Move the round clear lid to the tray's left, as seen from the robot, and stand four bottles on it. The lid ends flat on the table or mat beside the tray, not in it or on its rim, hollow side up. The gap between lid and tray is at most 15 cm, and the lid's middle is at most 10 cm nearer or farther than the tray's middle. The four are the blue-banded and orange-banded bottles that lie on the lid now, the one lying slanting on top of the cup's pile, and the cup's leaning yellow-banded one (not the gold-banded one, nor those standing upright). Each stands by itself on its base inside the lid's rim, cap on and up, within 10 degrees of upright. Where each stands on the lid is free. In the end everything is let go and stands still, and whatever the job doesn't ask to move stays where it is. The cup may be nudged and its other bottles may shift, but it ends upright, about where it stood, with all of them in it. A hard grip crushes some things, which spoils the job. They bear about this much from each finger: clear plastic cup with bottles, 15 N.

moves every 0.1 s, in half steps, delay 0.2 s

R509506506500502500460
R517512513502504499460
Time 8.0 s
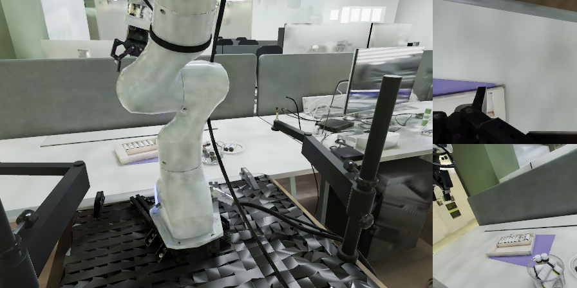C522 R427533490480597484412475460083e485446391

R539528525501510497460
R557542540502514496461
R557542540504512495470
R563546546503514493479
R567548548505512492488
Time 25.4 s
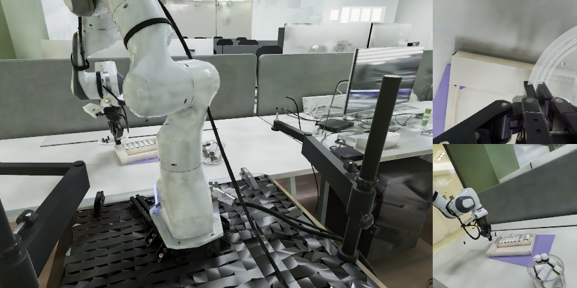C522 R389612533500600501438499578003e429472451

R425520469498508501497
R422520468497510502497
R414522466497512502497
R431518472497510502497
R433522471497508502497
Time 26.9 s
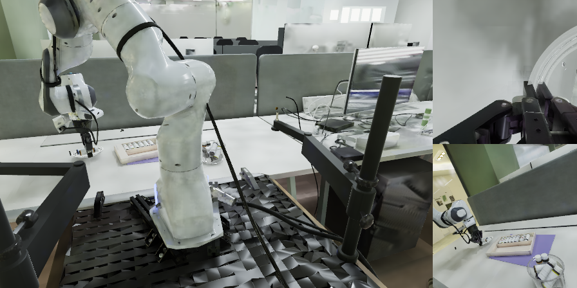C522 R362623523502600502447499585003e416484448

R487518489496502505497
R485516488496502505497
R485516488496502505497
R487516487496502505497
R488516488496502505497
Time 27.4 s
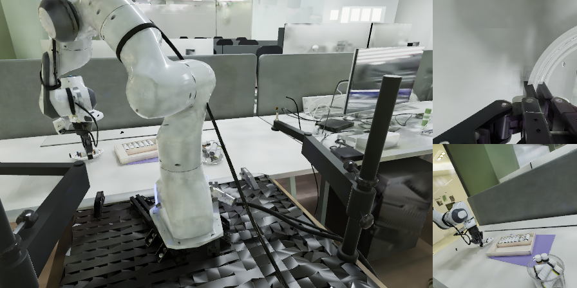C522 R362625523502600502447500585003e415486448

R490514487496502505497
R490514487496502505497
R490514487496502505497
R490514487496502505497
R491512489
R495510491
R497508495
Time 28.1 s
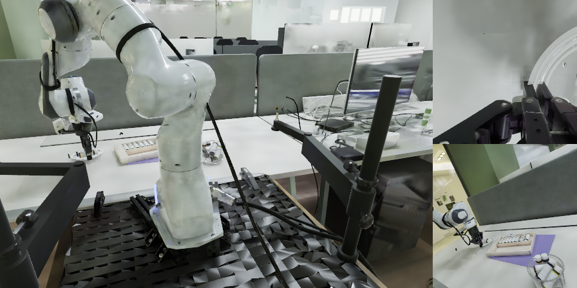C522 R361625523501600501448500585003e415486448

R500508496
R501506497
R501504497
hold
hold
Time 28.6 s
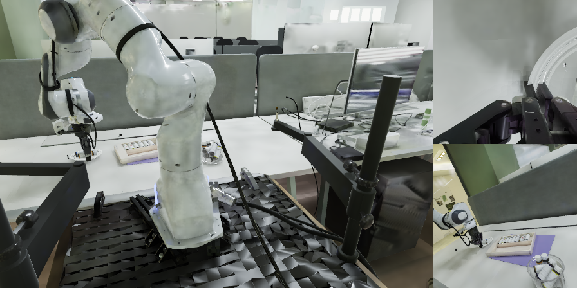C522 R360626522500600500448500585003e415487449

hold
hold
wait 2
R502498499500502500515
R503496501500502500515
R501494502500502500514
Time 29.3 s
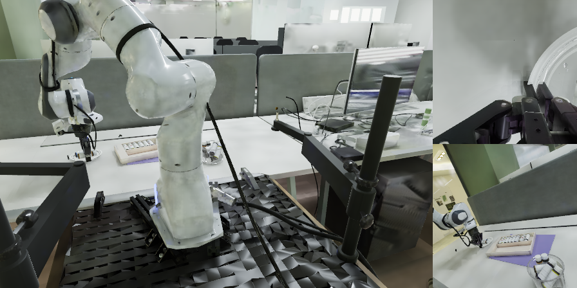C522 R360627521500600500447500585004e415487449

R501490506500502500505
R501478506
R501466506
R498446508495502510500
R495426510488502519500
R483426527481504530500
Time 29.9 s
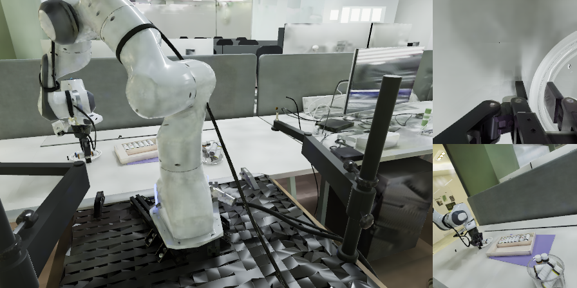C522 R360627521500600500447500585019e415487449

R479434539479504534500
R484448535482504528500
R481462535482502525483
R476474526485502521483
R471480522486500520486
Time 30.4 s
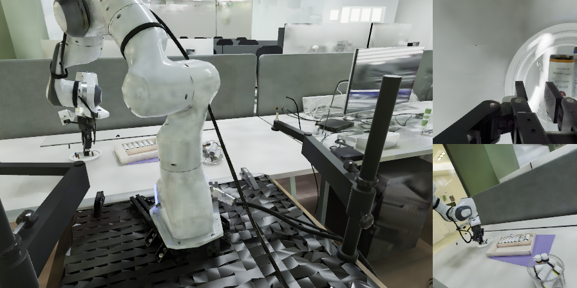C522 R357621525484598492449499586019e421485455

R474488523489500516495
R480492524491500515500
R486492520492502510500
R488490519494502509500
R486488520492500510499
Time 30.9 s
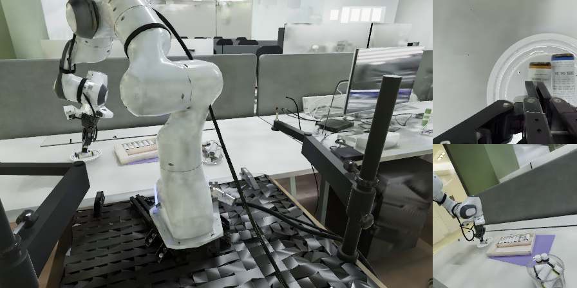C522 R353620529471594484450499587001e426487462

R485488521492500510499
R488488519492500510499
R493488516494500506499
R496488512
R498486508
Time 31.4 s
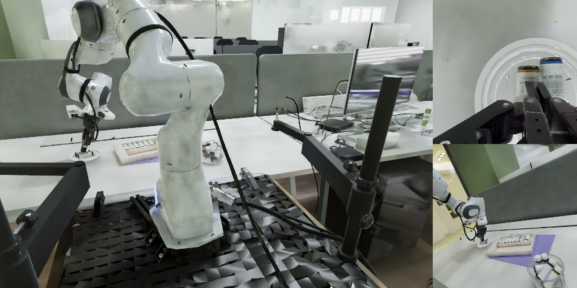C522 R351620531466592481450499587001e427490465

R497486507
R499484505
R501486506
R505490504
R507496503
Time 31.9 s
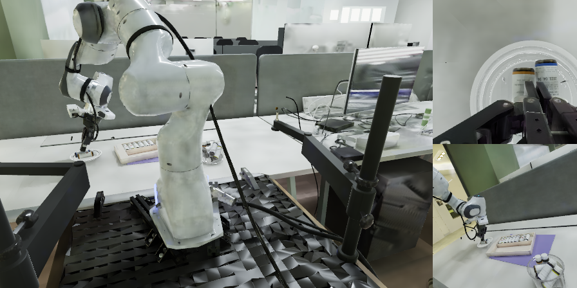C522 R350619532464591480450500587001e427491466

R505498501
R504498500
hold
hold
hold
